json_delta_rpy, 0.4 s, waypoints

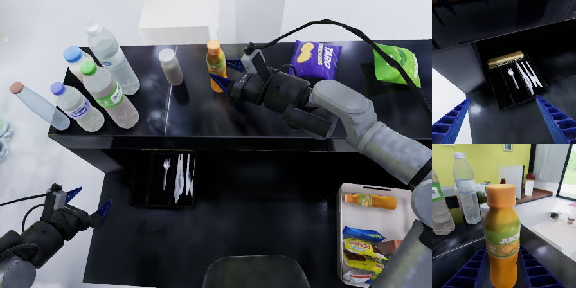R 601 19 507, 58 81 -9, 81 -58 0, 45. L 340 408 313, 75 -33 -57, -39 -92 1, 103. Camera 141 -10 1099, 39 7 -92, -4 -100 -9

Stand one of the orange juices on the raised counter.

{"right": {"position": {"x": 2.3, "y": 4.1, "z": 2.1}, "rotation": {"roll": 0.0, "pitch": -0.4, "yaw": 0.3}, "grip": 0.29}}
